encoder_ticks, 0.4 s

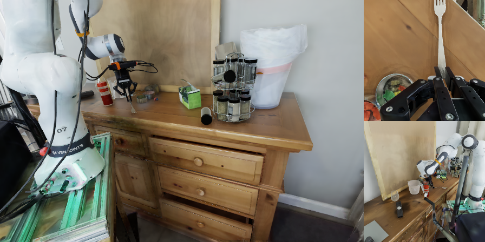R joints 49 16 20 -126 -19 114 -12, 208 387 37, 4 -45 -89, -100 -6 -1, 12. Camera 201 -579 352, 26 85 -46, 94 -33 -8
2601,2229,2272,618,1829,3345,1914,12

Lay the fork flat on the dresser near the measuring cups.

2599,2246,2272,623,1828,3371,1913,0
